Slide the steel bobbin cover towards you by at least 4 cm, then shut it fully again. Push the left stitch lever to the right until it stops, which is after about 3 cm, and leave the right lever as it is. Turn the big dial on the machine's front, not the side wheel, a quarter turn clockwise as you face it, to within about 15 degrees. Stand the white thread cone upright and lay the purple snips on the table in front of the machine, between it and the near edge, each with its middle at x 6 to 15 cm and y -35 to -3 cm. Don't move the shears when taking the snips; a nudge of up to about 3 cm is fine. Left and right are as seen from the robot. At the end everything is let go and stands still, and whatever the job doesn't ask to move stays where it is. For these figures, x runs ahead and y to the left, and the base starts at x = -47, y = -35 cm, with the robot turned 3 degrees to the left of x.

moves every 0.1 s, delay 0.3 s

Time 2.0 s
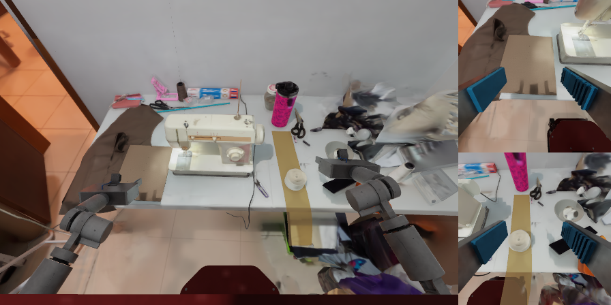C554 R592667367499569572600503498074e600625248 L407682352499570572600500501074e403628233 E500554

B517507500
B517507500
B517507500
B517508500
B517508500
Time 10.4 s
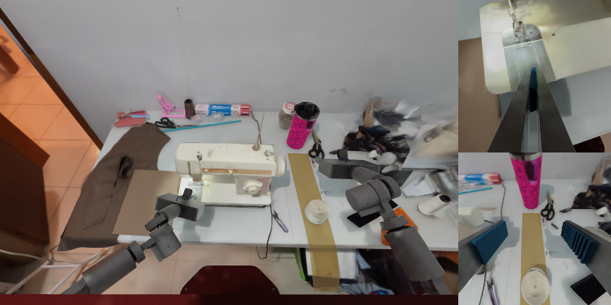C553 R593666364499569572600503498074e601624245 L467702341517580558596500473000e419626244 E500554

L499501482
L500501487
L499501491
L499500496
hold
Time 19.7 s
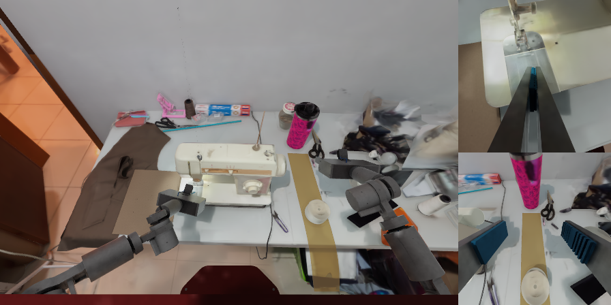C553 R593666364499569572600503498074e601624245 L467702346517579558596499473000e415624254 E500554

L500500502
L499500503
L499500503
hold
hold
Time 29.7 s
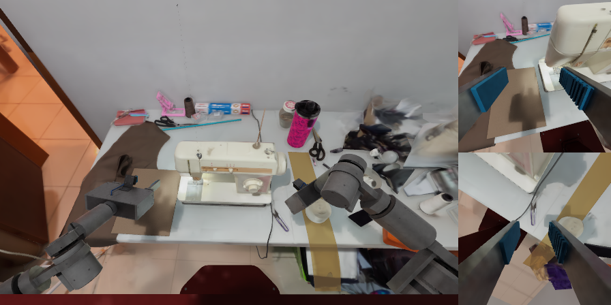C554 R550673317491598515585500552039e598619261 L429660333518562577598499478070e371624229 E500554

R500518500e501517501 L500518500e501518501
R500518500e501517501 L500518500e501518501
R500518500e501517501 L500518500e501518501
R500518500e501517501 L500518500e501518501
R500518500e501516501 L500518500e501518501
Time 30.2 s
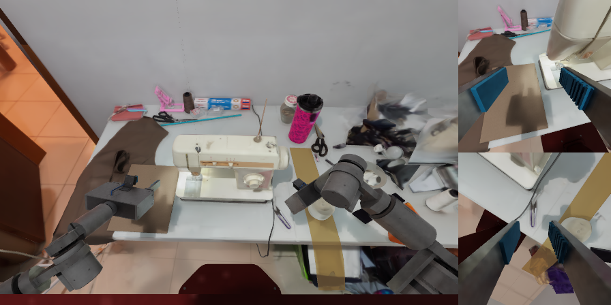C554 R557675321490598515585500553039e605622265 L436663335517562577598499479070e378627231 E500554

R500518500e501516501 L500518500e501518501
R500518499e501517501 L500518500e501518501
R500518500e501517501 L500518500e501518501
R500518500e501517501 L500518500e501518501
R500518500e501516501 L500518500e501518501
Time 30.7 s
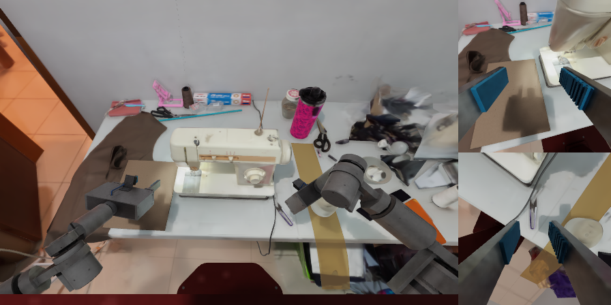C554 R555671326490598515584500554039e604618271 L434659340516562577598499480070e377623235 E500554

R500518500e501517501 L500518500e501518501
R500518500e501517501 L500518500e501518501
R500519499e501517501 L500518500e501518501
R500518499e501516501 L500518500e501518501
R500518500e501516501 L500518500e501518501
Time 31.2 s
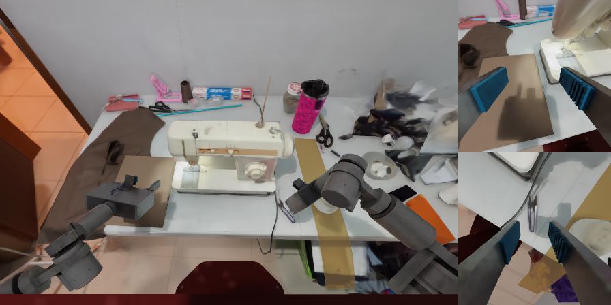C553 R553669318490598515585500553039e601615262 L432656332517562577598499479070e374620228 E500554

R500512500e501510501 L500512500e501512501
R500506500e501505501 L500506500e501506501
R499503500e501502502 L500503500e500503501
R499503500e501503502 L500503500e500504502
R500503500e501503502 L500502500e500505502
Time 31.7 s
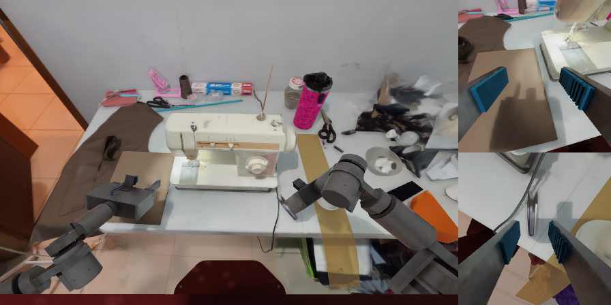C554 R549667324490598515585500553039e597613268 L428654339517562577598499479070e370618235 E500554

R500503500e502504502 L500502500e501506502
R500504499e501503502 L500503500e501505501
R500503500e501502501 L500503500e501504501
R500503500e501503502 L500503500e500504502
R500503500e501504503 L500503500e500505502
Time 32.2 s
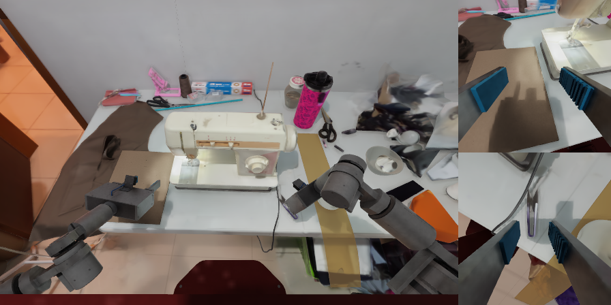C554 R549667324490598515585500553039e597613268 L428655339517562577598499479070e370618235 E500554

R500503500e501504503 L500503500e500506502
R500503500e501503502 L500503500e501505501
R500502500e501502501 L500503500e501503501
R500503500e501503502 L500503500e500504502
R500502499e502502502 Le500504502
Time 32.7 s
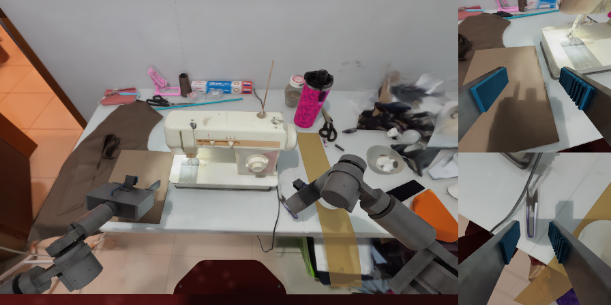C553 R557670322490598515584500554039e605616267 L436657335516562577598499480070e379620231 E500554

Re502502503 Le501504502
Re501502503 Le500504502
Re501502503 Le500504502
Re501502503 Le500504502
hold
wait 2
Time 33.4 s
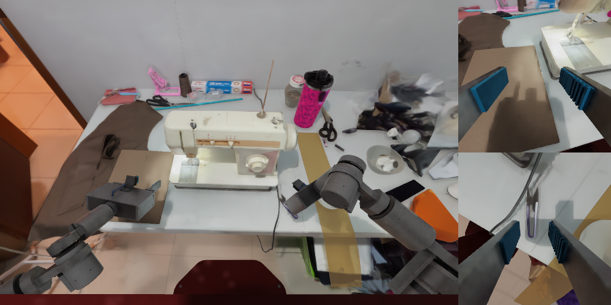C553 R557670321490598515584500554039e606616266 L436657335517561577598499480070e379620231 E500554

hold
R499502501
R499504501
R499504500e510494507
R499504500e513491510
R501504501
R500502501
R500502500500501500500
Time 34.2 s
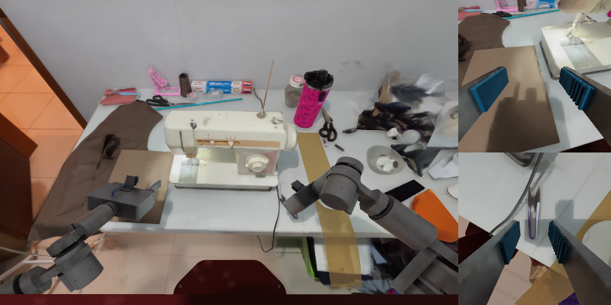C553 R556671321490598515584500554039e607614268 L436657335517561577598499480070e379620231 E500554

R500503500e508493507
R499504501e510491509
R500504502
R499504500
R500502500500501500500
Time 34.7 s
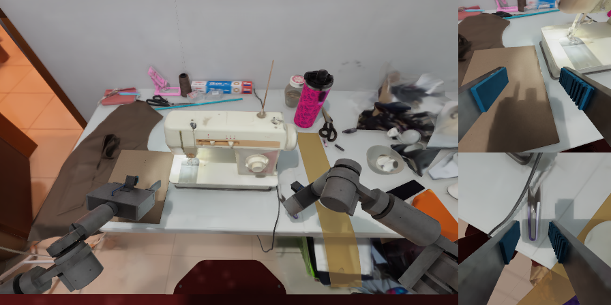C553 R556673322490598515585500553039e610612270 L436657335517561577598499480070e379620231 E500554

R500502500e504495506
R499504500e505494507
R500504501
R499504501500501499500
R499504501
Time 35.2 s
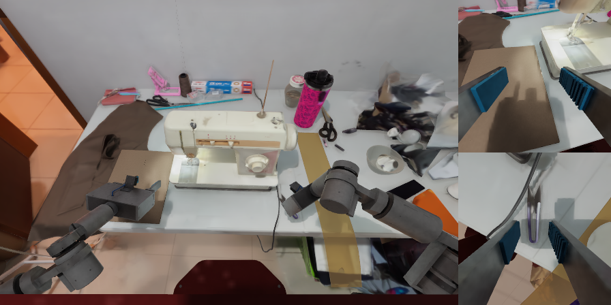C553 R555674322490598515585500552039e612611271 L436657335517561577598499480070e379620231 E500554

R499502500
R500502500e505496504
R500504500e505495504
R500504501
R499504501500501500500
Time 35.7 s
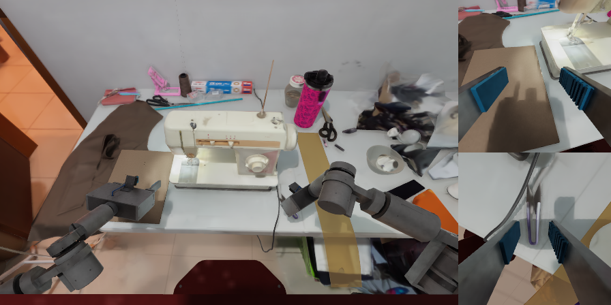C553 R555676322491598515586500552039e612610272 L436657335517562577598499480070e379620231 E500554

R499504501
R500502500
R500502500
R500504500
R499504501
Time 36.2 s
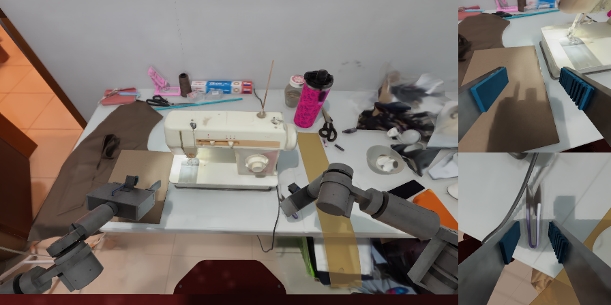C553 R555677322491598515586500551039e613609273 L436657335517561577598499480070e379620231 E500554

R499504500e503497504
R499504500e503496504
R501502501
R500502500
R500503500
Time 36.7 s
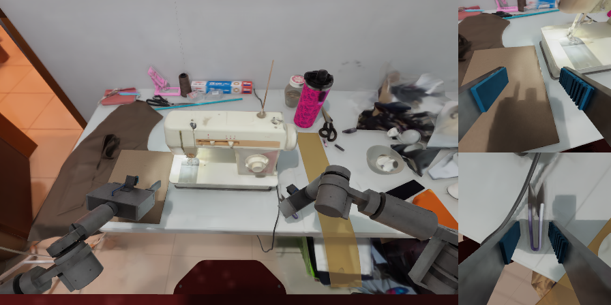C553 R554679322491598515586500551039e613609273 L436657335517561577598499480070e379620231 E500554

R500504500
R500504500
R500504500
R500504501
R500503501
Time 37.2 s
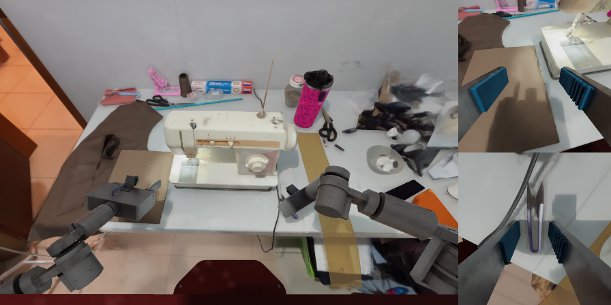C553 R554680322491598515586500551039e613608274 L436657335517562577598499480070e379620231 E500554

R500503500
R500503500
R500502500e503497504
R500502501e503496504
R500500500
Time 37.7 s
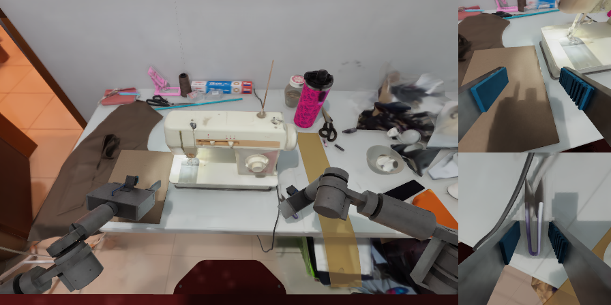C553 R555682323491598515586500551039e613608273 L436657335517562577598499480070e379620231 E500554

R500500500
hold
hold
R500500500500500500495
R500500500500500500495
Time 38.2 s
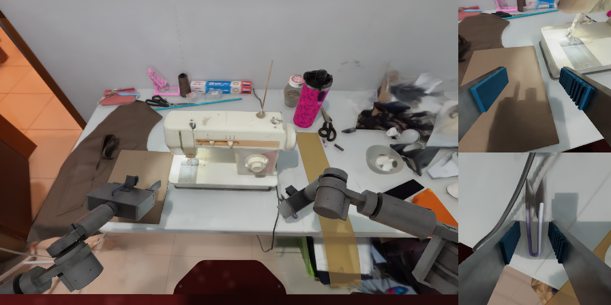C553 R554682323491598516586500551038e613608274 L436657335517562577598499480070e379620231 E500554

R500497500500500500491
R500494500500500500491
R501486499500500500491
R501479499500500500491
R501477500500500500491
R501478500500500500491
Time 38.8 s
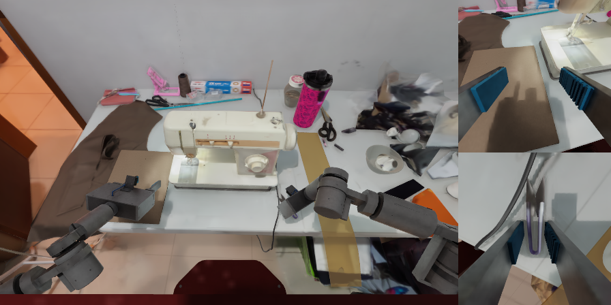C553 R554681322491598515586500551026e614607275 L436657335517562577598499480070e379620231 E500554

R500487500500500500492
R500497500500500500493
R500500500500500500494
R500500500500500500495
R500501500500500500495
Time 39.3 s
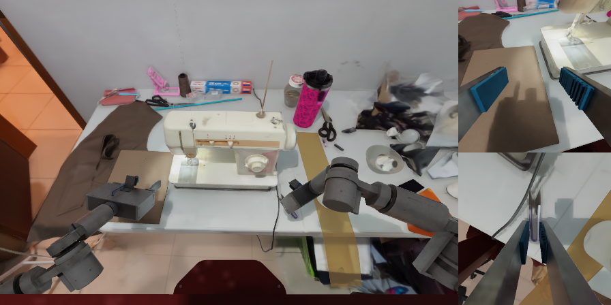C553 R554671322491598515586500551011e615605277 L436657335517562577598499480070e379620231 E500554

R500500500
hold
hold
R500503500500500500520
R500504500500500500520
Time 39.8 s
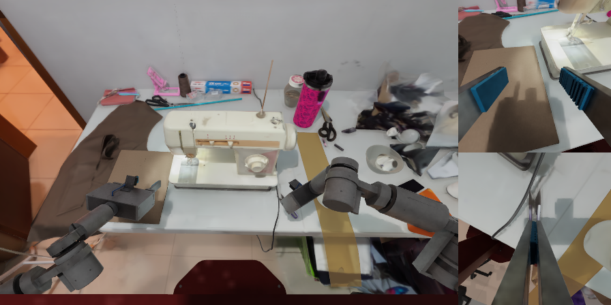C553 R554671322491598515586500551000e615605277 L436657335517562577598499480070e379620231 E500554

R500507500500500500525
R500511500500500500516
R500514500500500500505
R500515500
R500514500
R499512501
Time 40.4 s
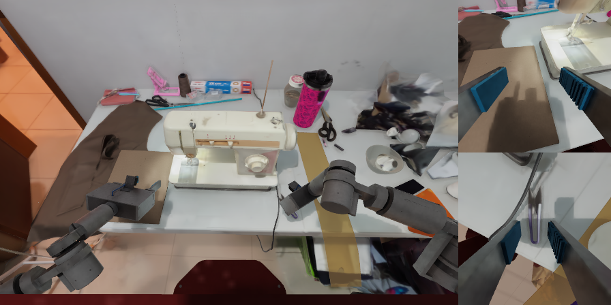C553 R555675322491598515586500551037e615606276 L436657335517562577598499480070e379620231 E500554

R500510500
R500508500
R500506500
R500504500
R500502500500500500495
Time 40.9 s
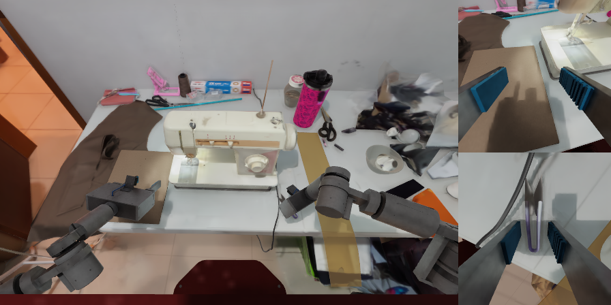C553 R555681322491598515586500551037e614607275 L436657335517562577598499480070e379620231 E500554

R500501500500500500495
R500501500500500500491
R500500500500500500491
R500500500500500500491
R500501500500500500491
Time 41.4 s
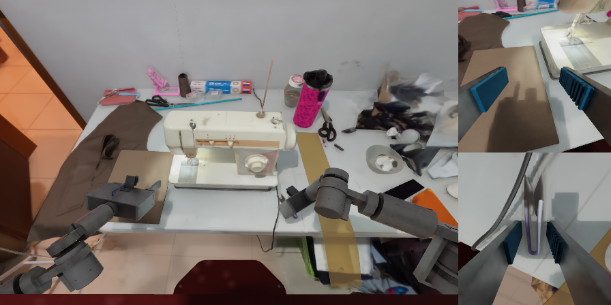C553 R555682322491598515586500551032e614608274 L436657335517562577598499480070e379620231 E500554

R500500500500500500491
R500500500500500500491
R500501500500500500492
R499500500500500500493
R500500500500500500495
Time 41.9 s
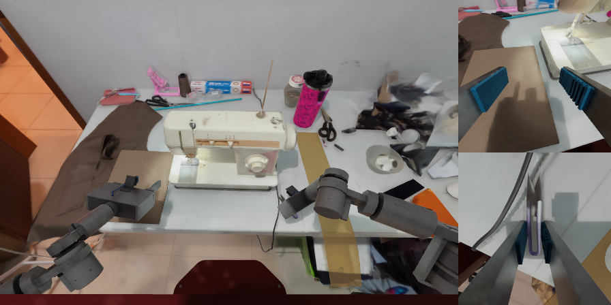C553 R555682322491598515586500551017e614608274 L436657335517562577598499480070e379620231 E500554

R501501500500500500495
R500497500500500500506
R500494500
R500487499
R500480499
